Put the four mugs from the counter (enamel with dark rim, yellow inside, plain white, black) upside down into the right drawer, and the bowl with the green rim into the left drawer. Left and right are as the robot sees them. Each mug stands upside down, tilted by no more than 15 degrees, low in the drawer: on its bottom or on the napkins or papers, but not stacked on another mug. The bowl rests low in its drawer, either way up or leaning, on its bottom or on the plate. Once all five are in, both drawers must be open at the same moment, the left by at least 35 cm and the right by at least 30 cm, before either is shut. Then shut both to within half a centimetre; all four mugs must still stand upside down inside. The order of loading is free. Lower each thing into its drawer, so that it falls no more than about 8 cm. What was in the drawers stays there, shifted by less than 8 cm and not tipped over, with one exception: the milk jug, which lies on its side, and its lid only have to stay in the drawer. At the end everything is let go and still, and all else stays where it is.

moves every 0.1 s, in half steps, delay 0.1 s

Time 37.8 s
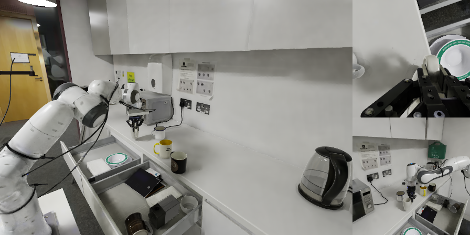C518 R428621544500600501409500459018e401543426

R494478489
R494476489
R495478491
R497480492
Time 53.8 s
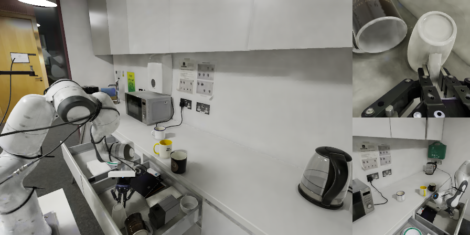C518 R431681428502576435400500497016e405534404

R502504500
R500504500
R500504500
R500504500
R500504500
R500504500
R500504500
R500504500
R500504500
R500504500500500500525
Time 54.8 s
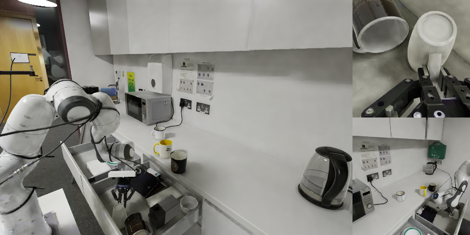C518 R431681428502576435400500497016e405534404

R500504500500500500525
R500504500500500500525
R498500500502500500516
R496460517502500500508
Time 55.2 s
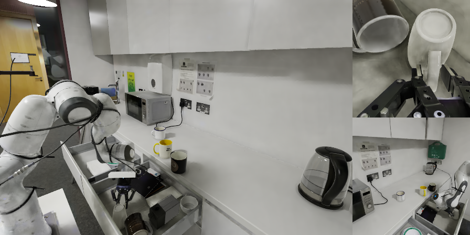C518 R431683428502576435400500497037e406534404

R499420531
R499366531
R495322521500502498500
R504308524504510485500
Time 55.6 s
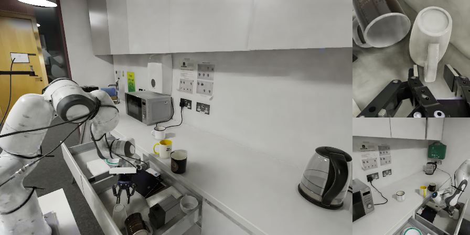C518 R432676433502578437400501497041e402531404

R512312528510520474500
R524340551522536456500
R533366572532550443500
R541390595543564435500
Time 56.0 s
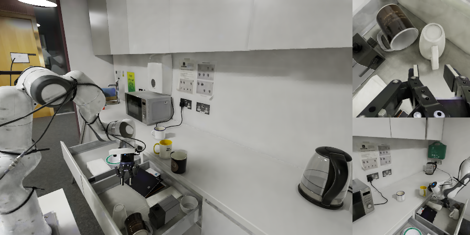C518 R437652442508582443402517509041e385520402

R545404610550570432500
R547412620557576435506
R548414626561578436506
R550414628566580441506
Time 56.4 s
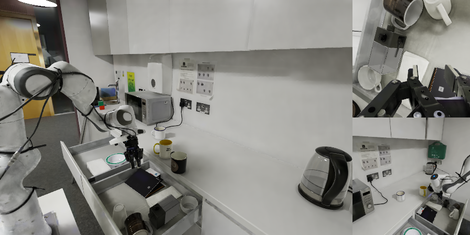C518 R447638460523589461423541548045e375516401

R554414627568580445500
R558414625569580451500
R561416622572578455500
R561418620573574460500
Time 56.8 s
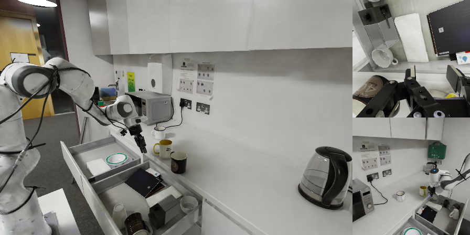C518 R456626481537591482463533587049e373516402

R559424622576572466500
R539450585554550480500
R522476549529528491500
R509494519512512498500
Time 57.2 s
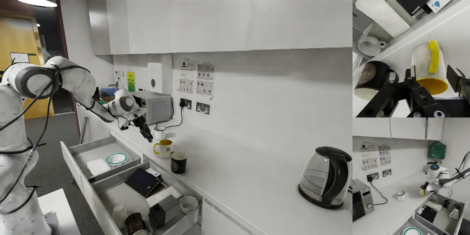C518 R464616496549587498497504600049e374516403

R503498508504506499500
R501498504
R498496502
R496496503
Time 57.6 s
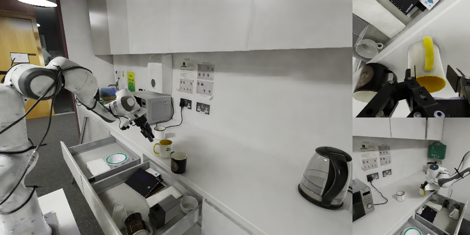C518 R465616498550587499501500600049e376517403

hold
hold
R499498496
R501498494
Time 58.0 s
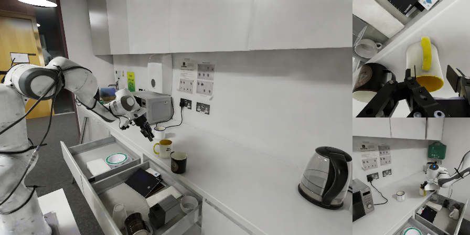C518 R465615499550587500501500600049e376517403

R501500494
R499498496
R499498496
R497498496
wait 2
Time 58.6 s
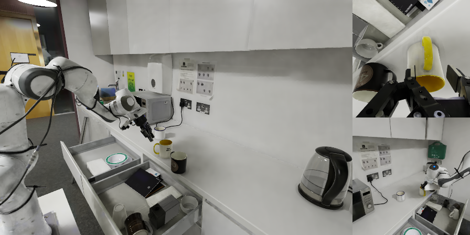C518 R465615498550587499501500600049e376517403

hold
R512526500
R526556500
R537578502500502500495
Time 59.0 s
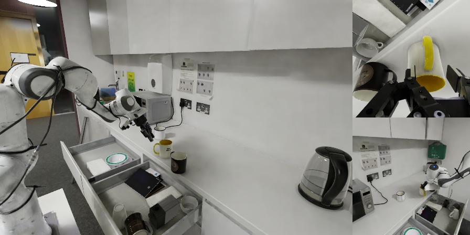C518 R465616498550586499501501600049e377517404

R540592508502502502495
R537580515505502503495
R534562521507500503500
R524538523507500503495
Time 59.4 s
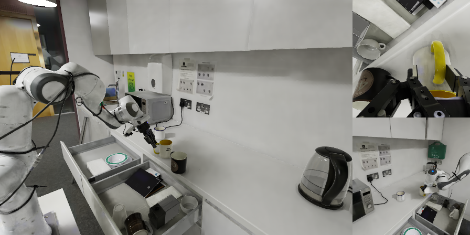C518 R470626496551586495503504600043e383520406

R516522522509498503500
R507512519509498503493
R505510517506498501500
R502510516506498501492
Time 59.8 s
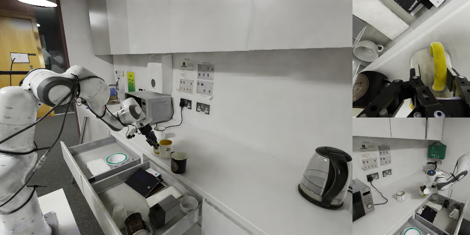C518 R473629496550586496503503600036e387522407

R502510514506498501495
R502510512506498501467
R503508508504500501471
R501504504502500502474
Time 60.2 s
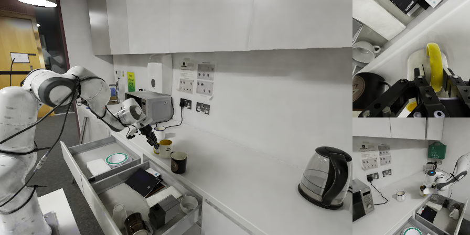C518 R473630498550586498502501600022e387522407

R500502500500500500483
R500500500500500500484
R500500500500500500484
R500500500500500500484
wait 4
R498466500
R498430500
R498430500
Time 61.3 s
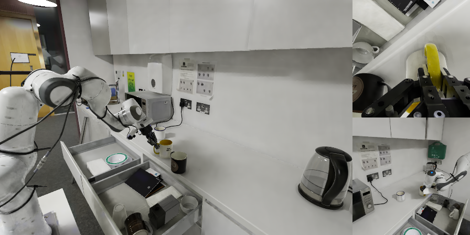C518 R473630499550587499502500600016e387523407

R495436497
R492452489
R490466485
R489472483
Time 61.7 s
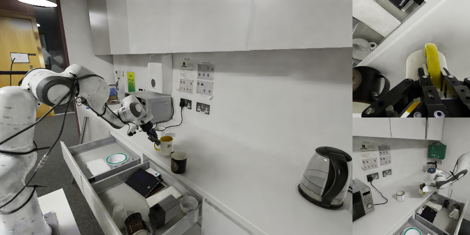C518 R474625500551586501502498600016e386522406

R491474483494500501490
R492476485
R494480489
R497490490
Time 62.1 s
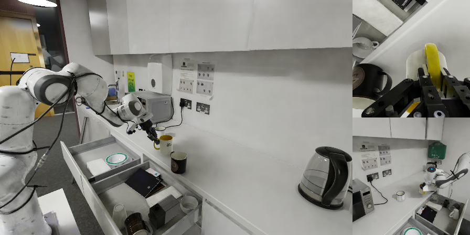C518 R473622499550587499502500600016e384521406

R499500492
R499506494
R500508498
R500504502
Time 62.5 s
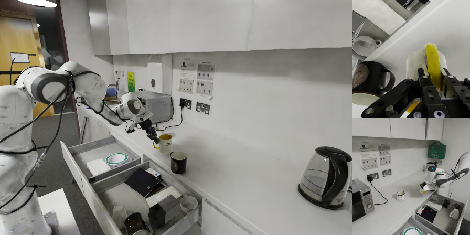C518 R473621498550586498502501600016e383520405

R501502504
R501500506
R501500506
R501500504
R503500504
R503500504
R503500504
R503500504
R503500504
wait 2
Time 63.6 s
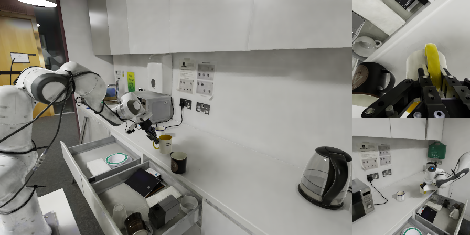C518 R472621498550587498502501600016e383520405

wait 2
R506486501515508518490
R508470501529514534490
R512454500540520547490
R516444500544522552490
R514448502545524558490
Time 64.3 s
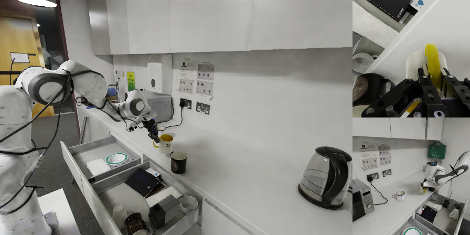C518 R474618498535593508512487598016e384520403

R507458507546526564490
R503470508543526570490
R502478514542524576490
R503486520543524582490
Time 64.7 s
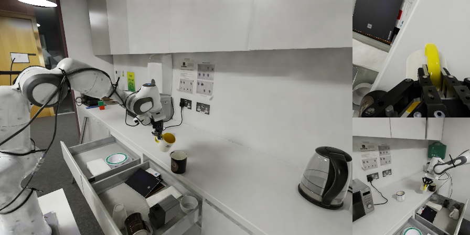C518 R476611496509596527534472590016e387520398

R506490523541522585490
R506496527540522589490
R509500529540520591490
R507504529536520592490
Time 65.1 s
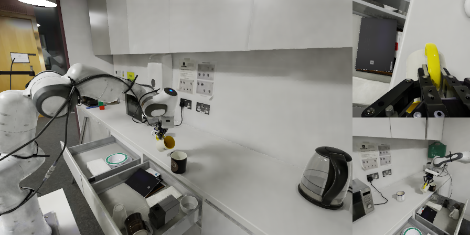C518 R478611495479587545557474578016e399527394

R509508529532518592490
R506508527527514583490
R506508525523510573490
R502510524517506556490
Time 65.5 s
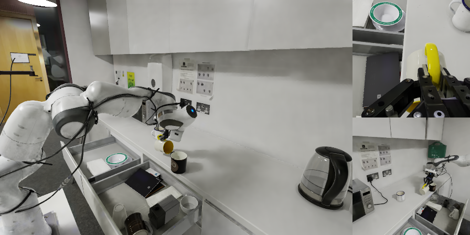C518 R480614496454566559572488569016e414539390

R497510521513504543490
R493514517509500529490
R487516518505498521490
R484518517503498518490
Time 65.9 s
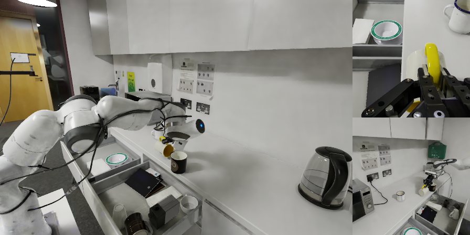C518 R482618497447555565575496566016e421549389

R482522517502498514490
R482514517502498514490
R484508517502498512490
R484502515502496510517
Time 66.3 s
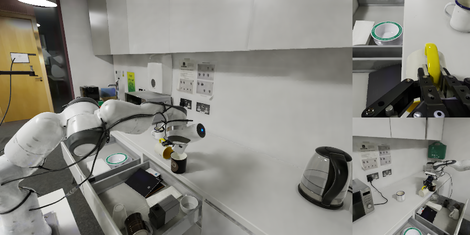C518 R481621497445552565575497566016e422551389

R484502515500496510517
R484502515500496510517
R485504510499498508509
R491504505490498498500
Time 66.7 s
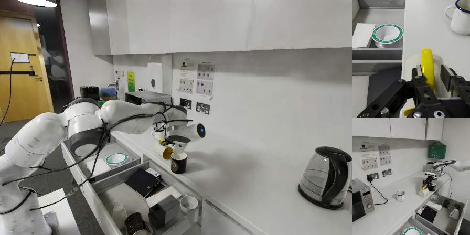C518 R480620498444551565575498566032e423552390

R494498501480500487500
R498492498470500476500
R497490494461500468500
R499492492453500459500
